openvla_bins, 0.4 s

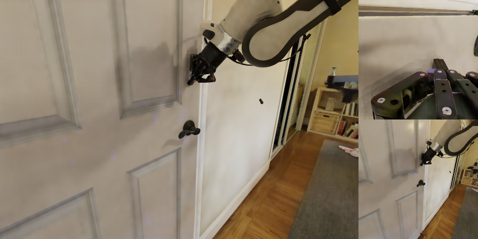R 45 -140 660, -51 52 69, 52 82 -24, 0. Camera 382, 0 -95 -32

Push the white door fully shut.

120 126 135 128 128 128 0
